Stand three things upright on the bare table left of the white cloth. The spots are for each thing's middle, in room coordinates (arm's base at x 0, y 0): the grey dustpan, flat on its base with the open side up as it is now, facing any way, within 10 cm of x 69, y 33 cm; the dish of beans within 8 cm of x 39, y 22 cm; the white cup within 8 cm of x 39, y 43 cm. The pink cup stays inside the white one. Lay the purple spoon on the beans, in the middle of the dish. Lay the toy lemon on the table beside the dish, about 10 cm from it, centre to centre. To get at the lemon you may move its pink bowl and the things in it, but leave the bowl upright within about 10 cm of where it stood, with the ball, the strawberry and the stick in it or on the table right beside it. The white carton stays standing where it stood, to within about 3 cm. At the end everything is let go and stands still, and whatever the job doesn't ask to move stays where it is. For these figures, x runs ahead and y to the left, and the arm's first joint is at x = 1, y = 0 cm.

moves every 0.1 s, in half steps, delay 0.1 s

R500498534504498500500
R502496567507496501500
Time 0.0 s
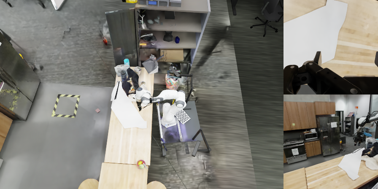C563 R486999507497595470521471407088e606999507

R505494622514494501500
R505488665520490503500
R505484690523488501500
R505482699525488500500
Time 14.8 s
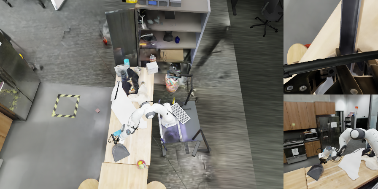C563 R407999415445582484565554554039e512999483

R517502484500494500525
R512502493500496500516
R511502499500496500507
R509502500
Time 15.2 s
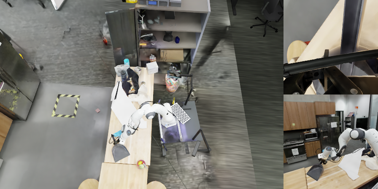C563 R408999413445582483563554556064e513999482

R509504500
R509502500
R507502501
R504500500
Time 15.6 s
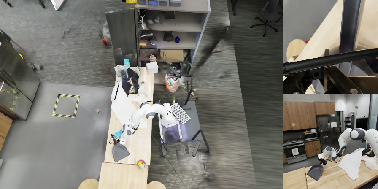C563 R409999413446582482563554556064e513999482

hold
R501496502
R499496503
R499496503
R501496502
R501496502
R501496502
R501496502
R501496502
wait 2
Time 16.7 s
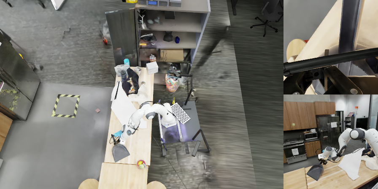C563 R409999413445582482563554556064e513999482

hold
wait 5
R517474507
R533446512
R556418529499504498500
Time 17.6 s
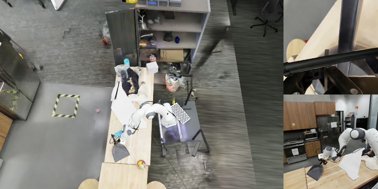C563 R410999413445582483563554556064e515999483

R571400544498506496500
R582400581496516493500
R589406611494522489500
R587426641493530488466
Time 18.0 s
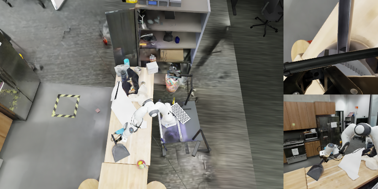C563 R418999421445582484567555550064e526999487

R587440658492534486466
R581452659492534486470
R574458651492532486480
R568462638493530488490
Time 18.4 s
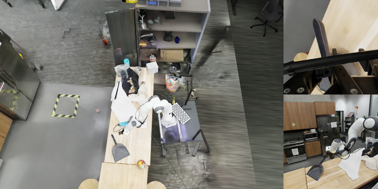C563 R427999444448585490579552533031e541999492

R565464629494528489500
R559466618494526489500
R556466613495524491500
R555464618495526491500
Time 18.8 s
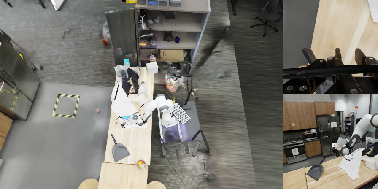C563 R434999463451587494586549516030e555999493

R557464626496528488500
R561460642495532487500
R563456648492534486500
R566456653490536485500
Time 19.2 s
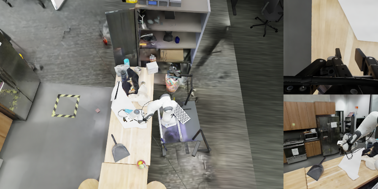C563 R442999485455589500589545498030e568999491

R569456654488536486500
R568460656487536484500
R566464657487536484500
R564470661487538484500
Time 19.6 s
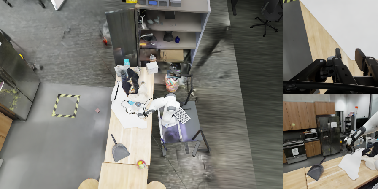C563 R451999510462592505589538475030e579999492

R560474663485538485500e523500513
R556478663485538485500e505500518
R549480667484538483500
R544482670486538483500
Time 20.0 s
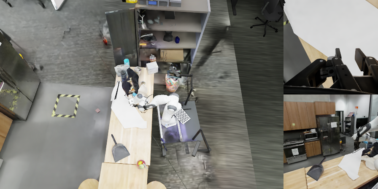C563 R462999536469595506583530453030e584999494

R539486674486538483500
R535494679488538482500
R530504682488538482500
R527512685487538480500
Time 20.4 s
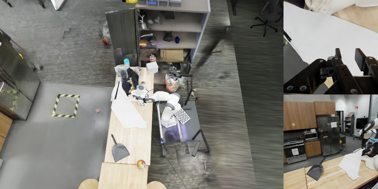C563 R472999562475597506572522434030e581999498

R525518686487538480500
R523522690487538480500
R521524691487538480500
R519528692485538481500
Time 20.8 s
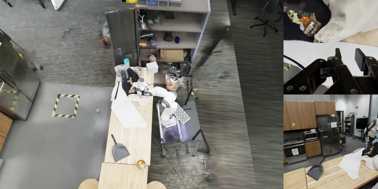C563 R480999588483599505557513419030e570999506

R517532693485538481500
R513534693484538483500
R508536691483538484500
R504540689482538487500
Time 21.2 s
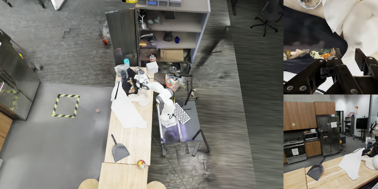C563 R489999615493600503538505408030e558999519

R504544689482538487500
R499558675483532489500
R494572662484528491500
R483592629486520494500
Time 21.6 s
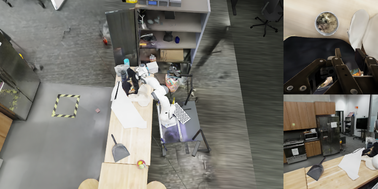C563 R495999640500600498518498402030e546999534

R475604602487514498500
R469616569489508501500
R467620548490502503500
R464622531491500505500e461588555
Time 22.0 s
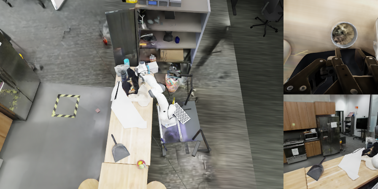C563 R497999652503600495510495401030e539999546

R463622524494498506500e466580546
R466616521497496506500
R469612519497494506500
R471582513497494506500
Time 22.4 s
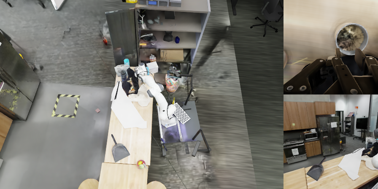C563 R496999654504600494508494401030e536999551

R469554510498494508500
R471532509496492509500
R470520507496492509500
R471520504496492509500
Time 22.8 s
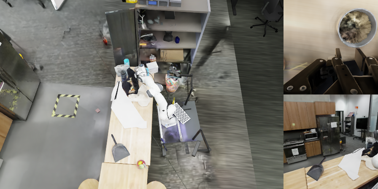C563 R496999655504600495508494400030e535999552

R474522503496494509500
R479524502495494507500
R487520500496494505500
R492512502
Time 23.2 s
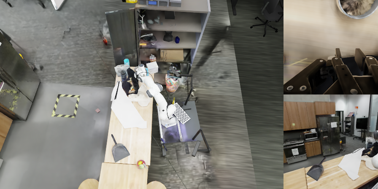C563 R493999655501600494511494401030e534999553

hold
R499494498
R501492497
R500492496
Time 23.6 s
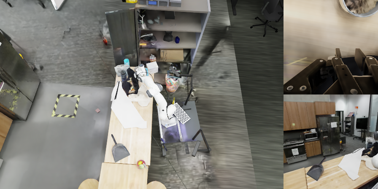C563 R492999656501600493512493401030e534999554

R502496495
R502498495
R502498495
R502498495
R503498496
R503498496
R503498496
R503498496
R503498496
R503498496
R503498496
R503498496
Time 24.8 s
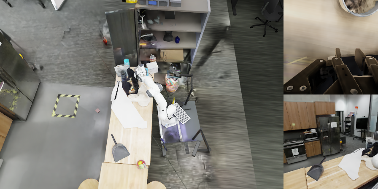C563 R492999655501600492512492401030e534999554

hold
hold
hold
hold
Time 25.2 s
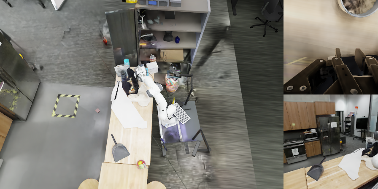C563 R493999655500600492512492401030e535999554

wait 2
R529502507
R557502513
R590502520
R614502527
R616510526
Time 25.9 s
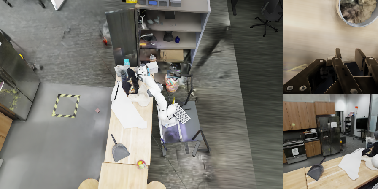C563 R502999656501600491511491401030e537999555

R610520523
R575532517
R544542510
R517540507
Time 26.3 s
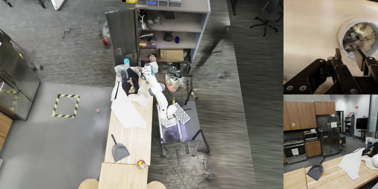C563 R516999659501600491510491401030e541999556

R502538508
R497538511
R496538514
R497542515
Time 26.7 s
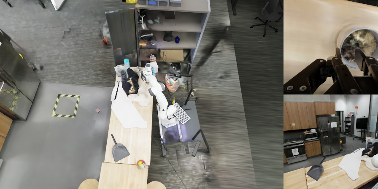C563 R517999657502600491511491401030e541999556

R496544518
R496536518
R496528518
R496518518
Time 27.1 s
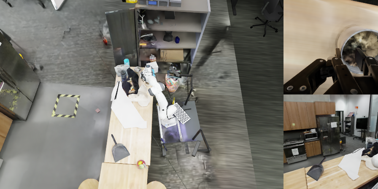C563 R517999657502600491511491401030e541999557

R496512518
R496510518504500503470
R496508518504500503470
R498508517503498501474
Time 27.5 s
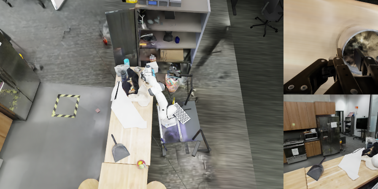C563 R516999658501600492511492401016e540999557

R500508513501498502484
R501506511500500500493
R500506509500500500495
R501506506499500498495
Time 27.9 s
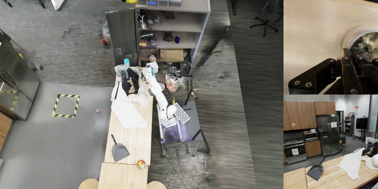C563 R516999659500600493511493401005e540999558

R500506504499500498495
R501506502
R501506502
R502506499
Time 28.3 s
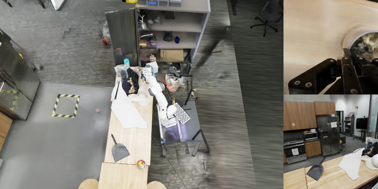C563 R516999660500600493512493401005e540999558

R502506499
R502506499
R502506499
R502478499
R502448499
R503416496
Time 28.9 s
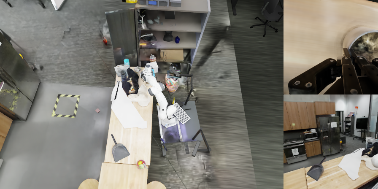C563 R516999660500600493512493401005e541999558

R502386495
R500344484
R498314476
R498296462
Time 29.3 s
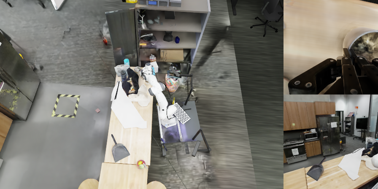C563 R515999662499600493512493401005e542999555

R498290454
R485310417499498494495
R473332387499496494495
R455382345499492494495
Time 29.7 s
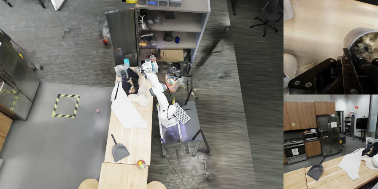C563 R511999657498600493515493401005e545999547

R445426309499488494495
R442462286499486494495
R441482277500484496495
R443488276503484496495
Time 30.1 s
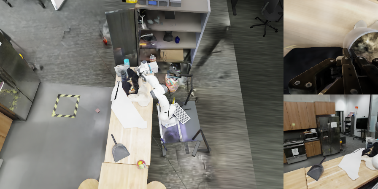C563 R498999634501600492523492403005e547999533

R446490277504484498495
R448486281504484500495
R450486284504484500495
R453486287504482500495
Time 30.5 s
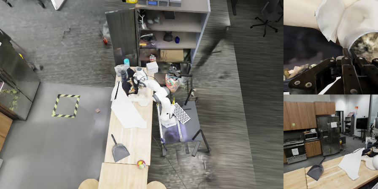C563 R485999605502600490532490406005e552999520

R455488290506482499495
R459490293507482501495
R465494296507482501495
R474498296507482501495
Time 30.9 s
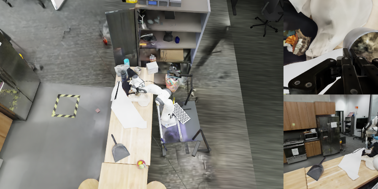C563 R473999576503599490542489410005e558999511

R482500298509480500495
R492504300509480500495
R499508300509480500495
R509512302510480501495
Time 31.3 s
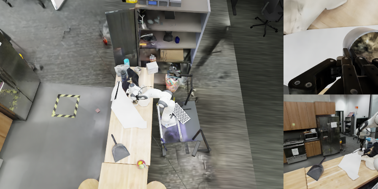C563 R466999546504599489552489415005e563999504

R516516303510480501495
R526520304508480502495
R532522306508478502495
R539524306506480503495
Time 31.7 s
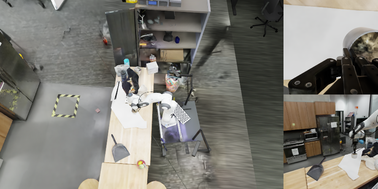C563 R464999516506599492562490422005e566999498

R546528307505480504495
R550530310505480504495
R553530312505480504495
R553532315505480504495e527498483
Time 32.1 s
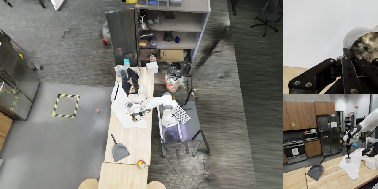C563 R467999486507599493572490431005e567999494

R552532318505480504495e512500484
R547542325503482505495
R542554334502484504495
R536576365504488503495
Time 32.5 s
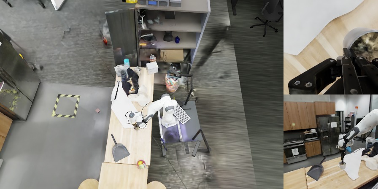C563 R472999458506600494579491440005e565999491

R533592392503494501495
R526608422
R521616441
R517600464505500502495
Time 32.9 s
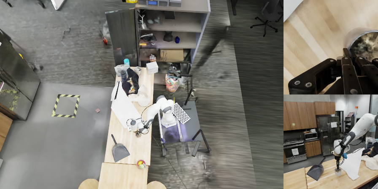C563 R476999442507599493581490442005e554999487

R515582474506498503495
R510554485506498503495
R506534490505498504495
R504524495505500504495
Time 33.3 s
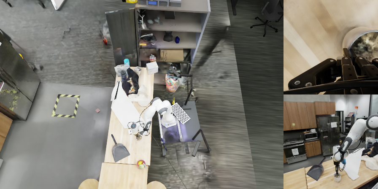C563 R477999439508599493581489442005e544999485

R505522497506500506495
R507514501506498506495
R508506502507498505495
R508502502506498503495
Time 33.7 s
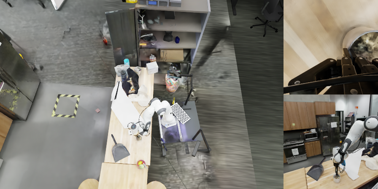C563 R476999438508599493581490442005e541999485

R508502502506498503495
R509500504505498504525
R509498504505498504525
R509498504505498504523
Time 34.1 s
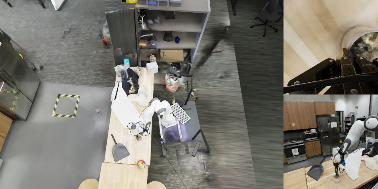C563 R476999438507600494581490442017e541999485

R511498503505498504513
R511496503
R510496506
R512496505
